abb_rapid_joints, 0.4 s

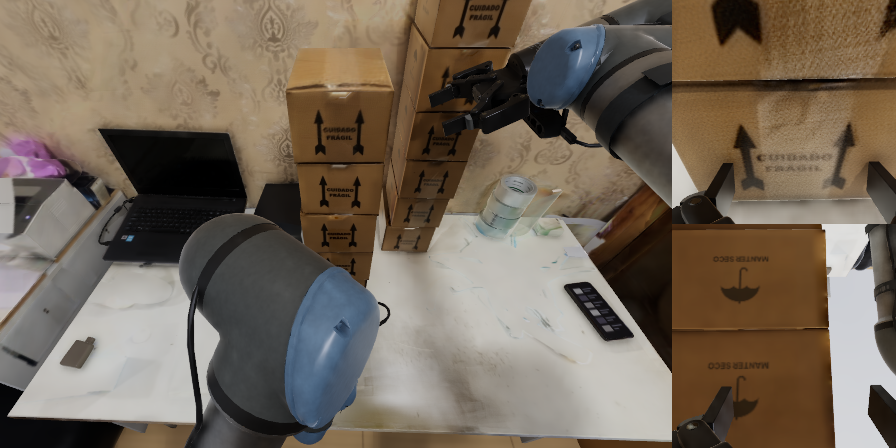R joints -85 -86 -89 -88 154 97, 461 -159 535, -2 90 -44, -100 -3 0, 88. L joints -127 -133 -137 54 123 -22, 426 -13 42, 87 1 -50, 1 -100 0, 87. Camera 22 -21 745, 69 2 -72, 4 -100 0
T_ROB_R: MoveAbsJ [-85.3,-85.5,-89.1,-88.2,154.0,96.8], vmax, fine, tool0;
T_ROB_R: g_MoveTo 87.6;
T_ROB_L: MoveAbsJ [-127.5,-133.3,-136.7,54.0,122.5,-22.0], vmax, fine, tool0;
T_ROB_L: g_MoveTo 87.2;

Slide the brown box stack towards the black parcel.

T_ROB_L: MoveAbsJ [-125.8,-133.6,-135.0,53.0,121.2,-20.8], vmax, fine, tool0;
T_ROB_L: g_MoveTo 87.1;
